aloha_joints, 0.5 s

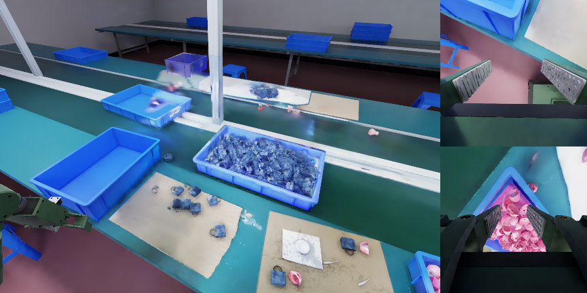R joints 128 -27 90 82 69 -128 -116, 282 -736 127, -7 16 -98, -92 -39 0, 49. L joints -110 -85 109 -140 -5 139 -24, 454 441 104, 33 2 -94, 1 -100 -1, 85. Torso joints 74. Base. Camera 109 2 679, 79 1 -61, 1 -100 0
[-1.915, -1.490, 1.910, -2.442, -0.095, 2.423, -0.415, 1.00, 2.234, -0.473, 1.566, 1.424, 1.199, -2.241, -2.017, 0.57, 0.074, 0.000, 0.000, 0.000]

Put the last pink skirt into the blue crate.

[-1.915, -1.490, 1.910, -2.442, -0.095, 2.423, -0.415, 1.00, 1.869, -0.435, 1.944, 1.372, 1.152, -2.111, -1.618, 0.58, 0.074, 0.000, 0.000, 0.001]
